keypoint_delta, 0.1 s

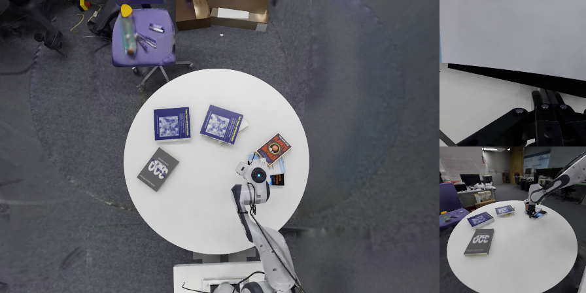R 166 1155 -56, -3 100 -3, 21 -2 -98, 0. Camera 1168, 0 99 10, 100 0 0

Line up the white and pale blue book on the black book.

R511492481505500504508500505
